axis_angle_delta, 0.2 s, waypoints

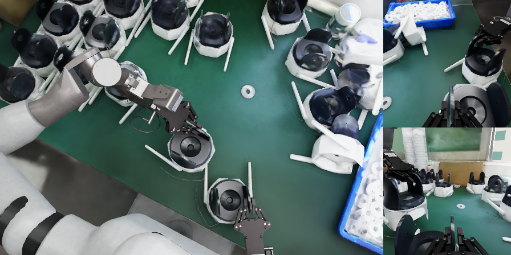R 220 -111 123, 85 53 0, 53 -85 0, 11. L 317 90 164, -2 -86 -51, -100 4 -3, 11. Camera 163 23 965, 19 10 -98, 46 -89 0

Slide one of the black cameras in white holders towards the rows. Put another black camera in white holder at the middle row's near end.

right position: 0.0 0.0 0.0; rotation: 0.25 -0.43 0.87 0.1; gripper: 0.0
left position: 0.4 1.1 -0.2; rotation: -0.19 0.42 0.89 3.5; gripper: 0.0
